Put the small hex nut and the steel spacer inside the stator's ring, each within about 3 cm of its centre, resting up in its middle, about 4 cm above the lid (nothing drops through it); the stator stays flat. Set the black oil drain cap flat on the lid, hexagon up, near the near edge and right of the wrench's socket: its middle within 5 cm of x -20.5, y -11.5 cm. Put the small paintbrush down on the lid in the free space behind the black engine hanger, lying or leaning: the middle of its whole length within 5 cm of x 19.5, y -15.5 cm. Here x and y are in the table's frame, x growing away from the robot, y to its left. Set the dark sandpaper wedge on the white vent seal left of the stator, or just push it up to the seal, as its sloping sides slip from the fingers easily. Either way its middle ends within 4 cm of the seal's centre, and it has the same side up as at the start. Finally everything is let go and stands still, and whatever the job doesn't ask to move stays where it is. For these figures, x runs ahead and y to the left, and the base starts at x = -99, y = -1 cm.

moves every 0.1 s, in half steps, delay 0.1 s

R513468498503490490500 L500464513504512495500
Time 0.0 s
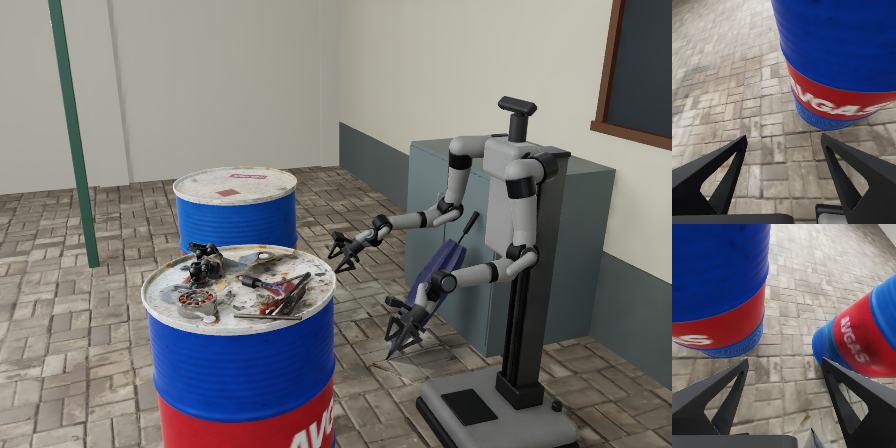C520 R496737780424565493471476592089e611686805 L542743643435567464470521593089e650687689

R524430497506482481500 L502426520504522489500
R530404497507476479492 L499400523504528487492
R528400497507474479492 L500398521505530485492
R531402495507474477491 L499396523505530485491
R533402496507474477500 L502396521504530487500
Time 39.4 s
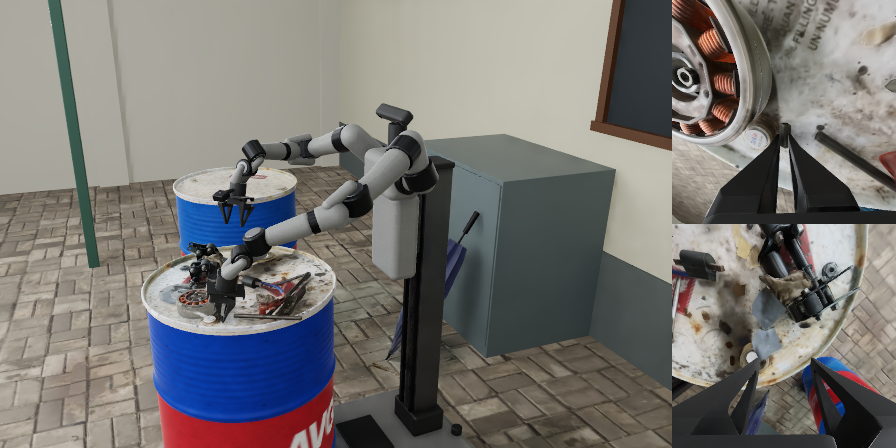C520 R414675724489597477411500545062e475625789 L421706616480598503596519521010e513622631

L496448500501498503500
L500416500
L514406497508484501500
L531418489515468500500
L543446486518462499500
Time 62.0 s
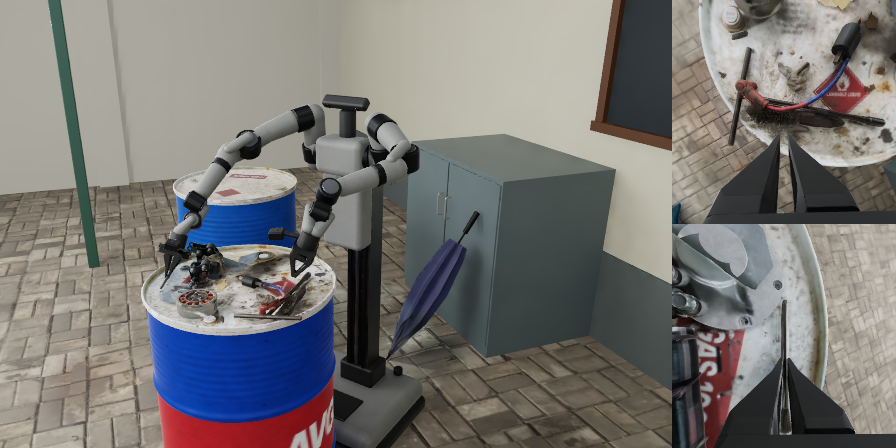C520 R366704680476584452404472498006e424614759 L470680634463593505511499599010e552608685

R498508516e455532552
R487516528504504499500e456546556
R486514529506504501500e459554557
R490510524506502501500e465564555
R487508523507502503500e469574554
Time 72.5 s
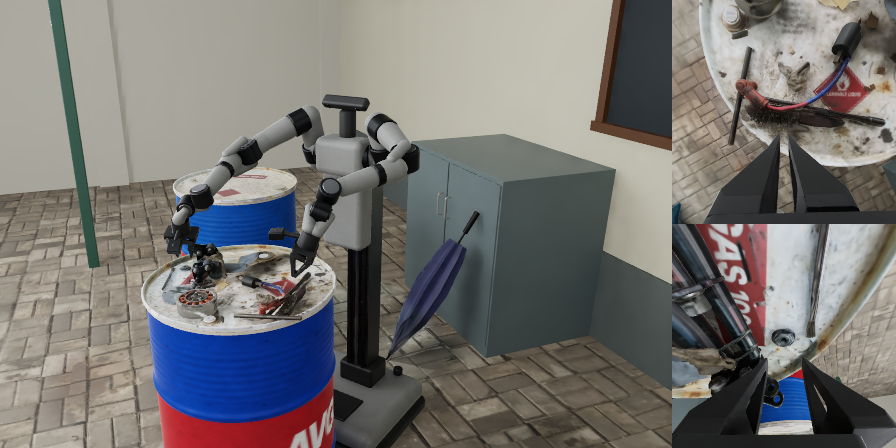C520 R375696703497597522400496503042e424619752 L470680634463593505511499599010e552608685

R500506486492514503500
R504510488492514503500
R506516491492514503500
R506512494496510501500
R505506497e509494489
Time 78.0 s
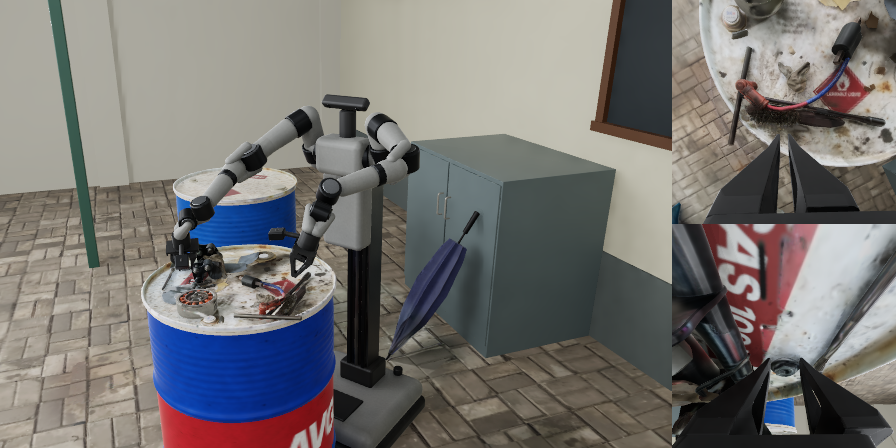C520 R377705700499597525402504481035e428621748 L470680634463593505511499599010e552608685

R486412486483500504500
R482414498484502506500
R482420509491502504500
R480420513
R487448509
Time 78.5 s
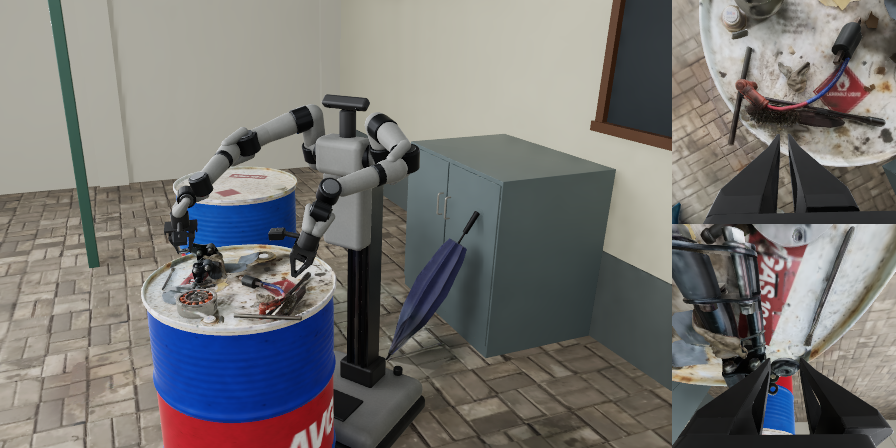C520 R376688698499599514402502481035e423611756 L470680634463593505511499599010e552608685

R496476501
R499494503
R499500503
hold
R498498504
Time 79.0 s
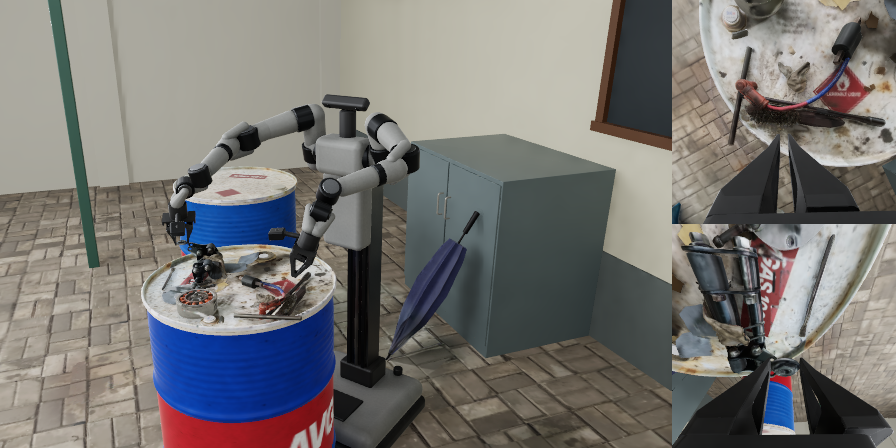C520 R376682697498599513402501480035e423608757 L470680634463593505511499599010e552608685

hold
hold
hold
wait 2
R534498504500492500500
R569496509497482499500
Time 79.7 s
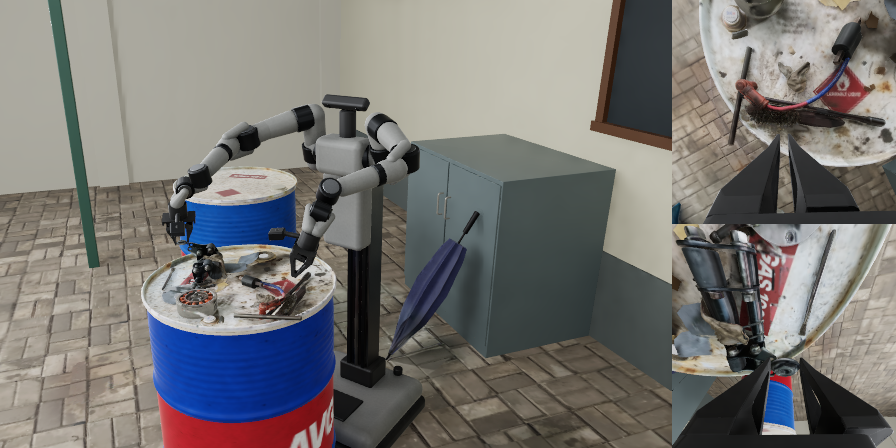C520 R377683699498599514402501480035e422607759 L470680634463593505511499599010e552608685

R595494513494476499500
R597486515491474501500
R597494522494476502500
R601502521496476501500
R605510516498476501500
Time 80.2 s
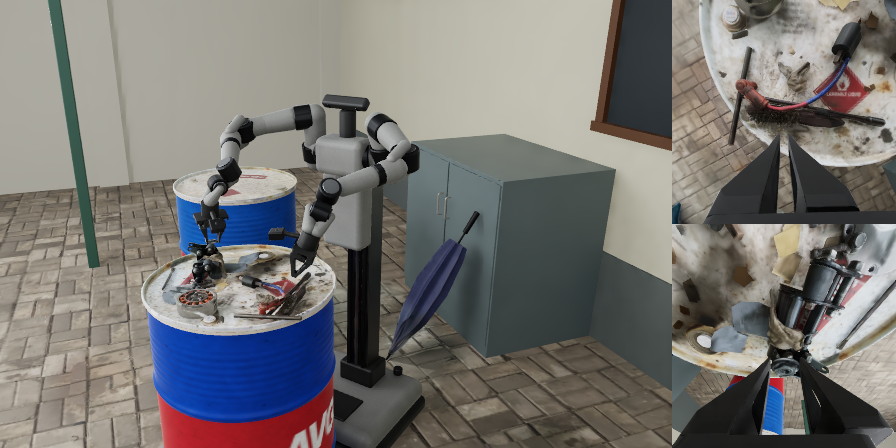C520 R402682702497600509409501460035e417604771 L470680634463593505511499599010e552608685

R607514515501478502500
R608524517503478501500
R610528513503478501500
R613532511503478501500
R617534509503478501500e509542456
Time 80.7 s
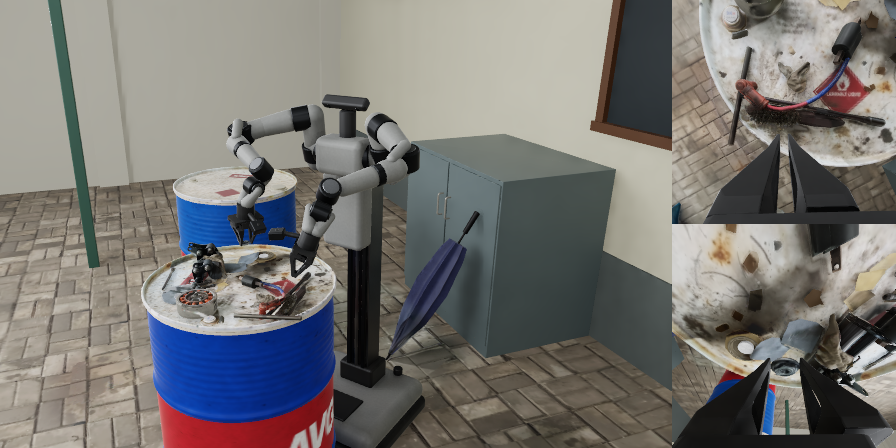C520 R429686706494599510418500443035e416608771 L470680634463593505511499599010e552608685

R615532507503478501500e521524445
R612530505502478503500
R602526504502480503500
R595522501501482502500
R580528504501484502500
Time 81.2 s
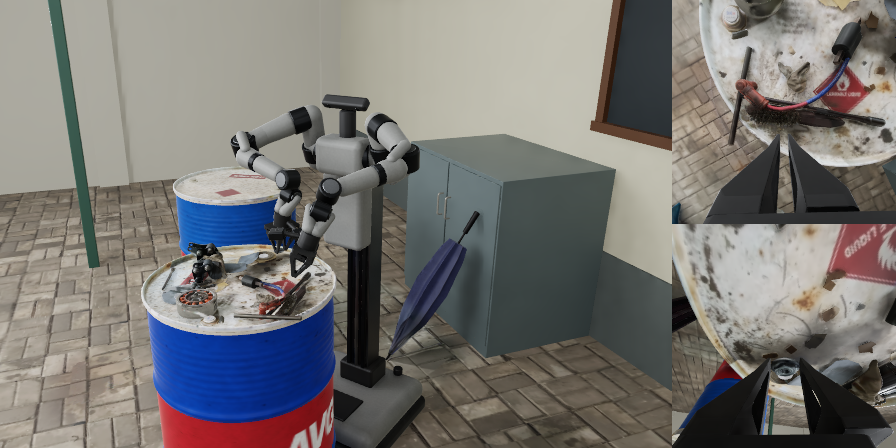C520 R456694709491599511429501430035e421615759 L470680634463593505511499599010e552608685

R569532502501486502500e539494454
R542536498500492500500e533482466
R519532489
R503524483
R501526494e516484487
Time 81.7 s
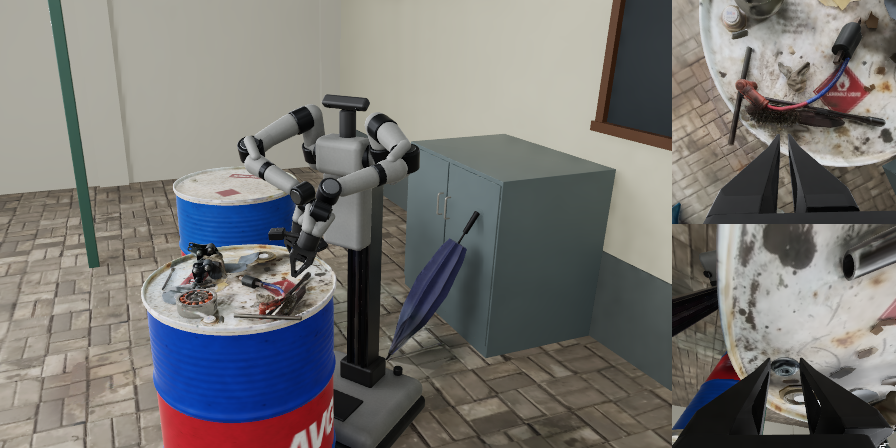C520 R467702711489599513434502425035e428617751 L470680634463593505511499599010e552608685

R506514494e515478490
R502498492
R503496491
R503498493
R503498493
R504498492
R503498493
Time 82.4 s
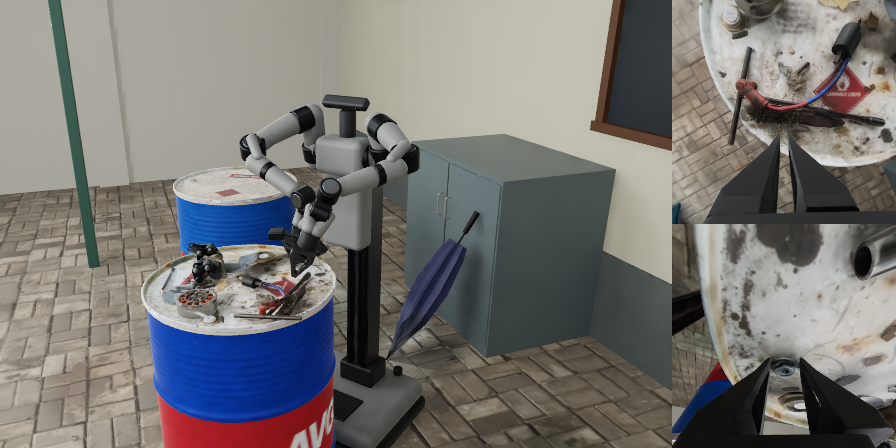C520 R467705711489599513434502425035e429615750 L470680634463593505511499599010e552608685

R502498496
hold
hold
R500500500500500500514
R500500500500500500513
R500500500500500500509
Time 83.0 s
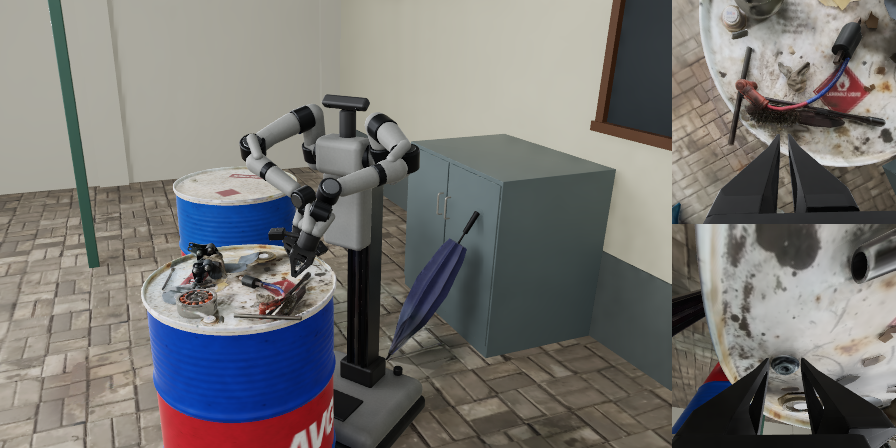C520 R468705711489599512434502425042e429614750 L470680634463593505511499599010e552608685

hold
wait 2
R500466500
R498434501
R483412507492510496500
R460416522488518493500e480398574
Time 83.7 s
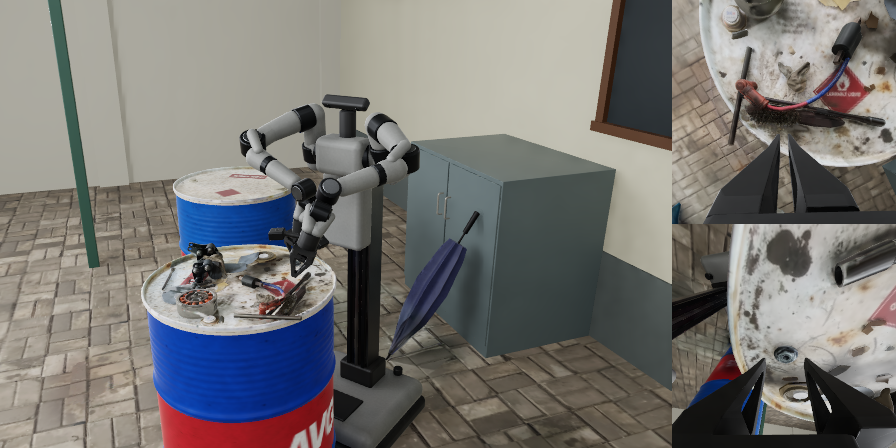C520 R469697710491599512434503425047e429609753 L470680634463593505511499599010e552608685

R436436531482526491500e474400602
R430450535479530490500
R432466543479532487500
R433474547482532488500
R434474542481530489500e491468624
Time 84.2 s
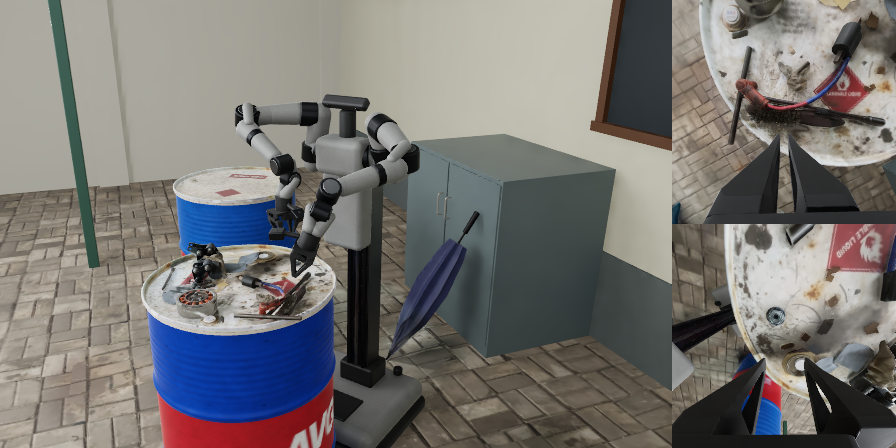C520 R456683717502600496419500441047e422592776 L471680634463593505511499599010e552608685

R435472539479530487500e502470626
R445474537483526489500
R452480532484524491500
R467488527490516492500
R476492521494512494500
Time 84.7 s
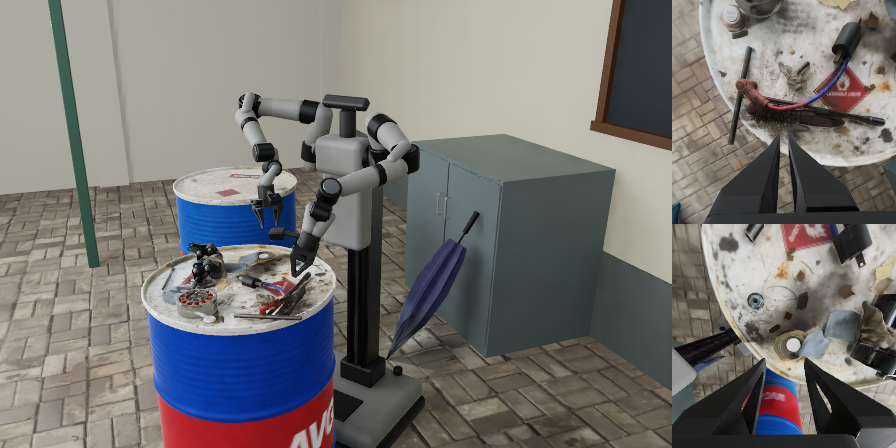C520 R443677725509597479408500460047e422587801 L471680634463593505511499599010e552608685

R486496512496506498500
R498500508
R502502506
R502502503
R503502505
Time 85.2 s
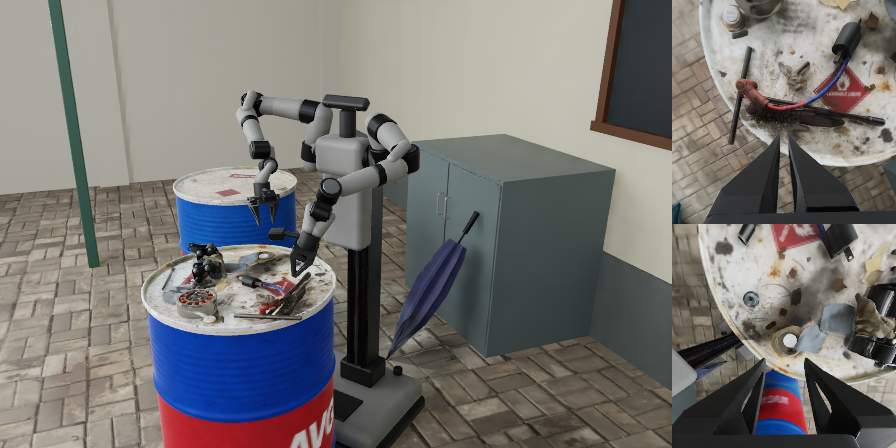C520 R441676726510597476407500464047e423587807 L471680634463593505511499599010e552608685

R501502504
R501502504
hold
hold
hold
hold
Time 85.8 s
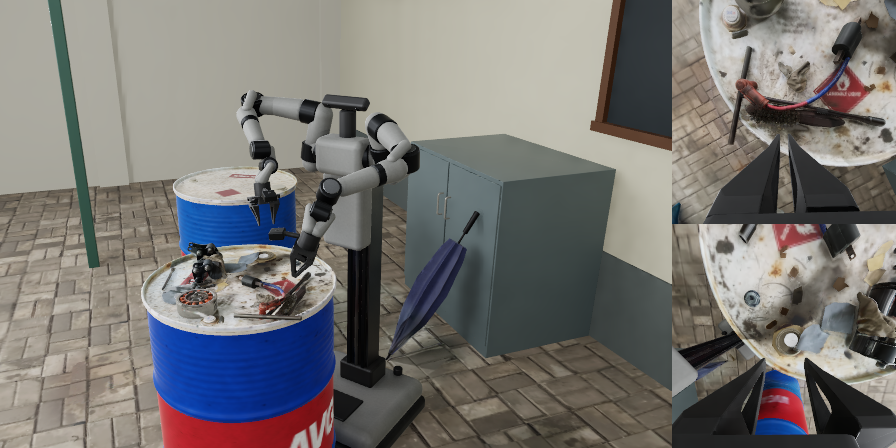C520 R441676727510597476407501464047e423587807 L471680634463593505511499599010e552608685

hold
hold
hold
hold
hold
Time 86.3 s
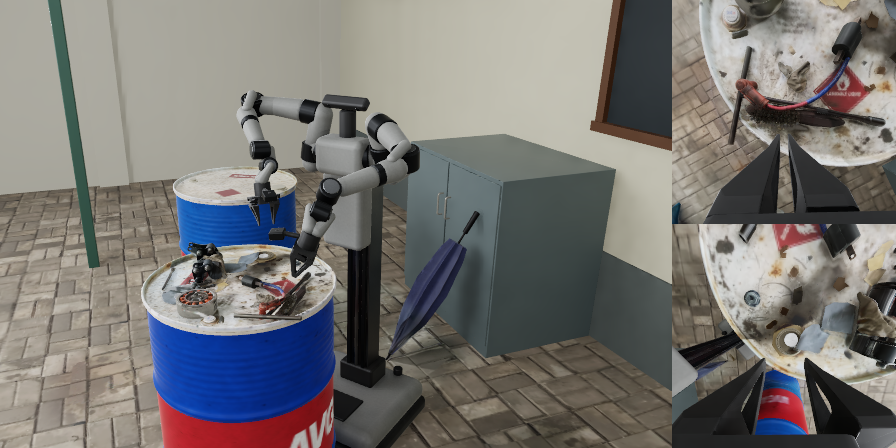C520 R441676727510597476407501464047e423587807 L471680634463593505511499599010e552608685

hold
hold
hold
hold
hold
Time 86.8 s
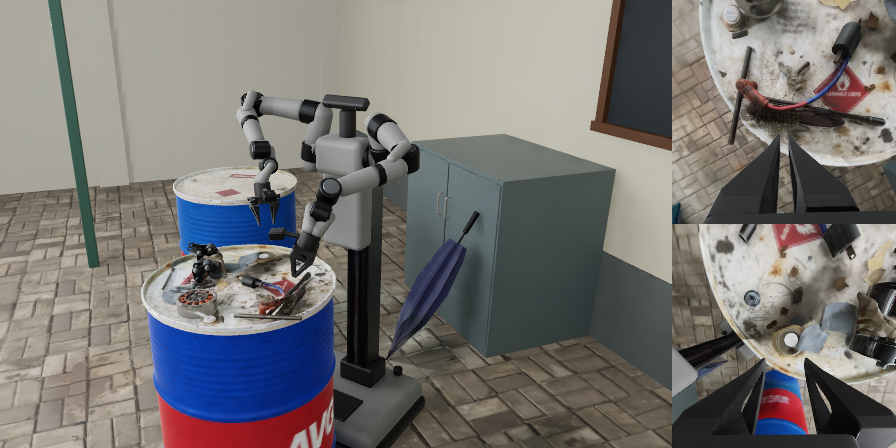C520 R441676727510597476407501464047e423587807 L471680634463593505511499599010e552608685

done
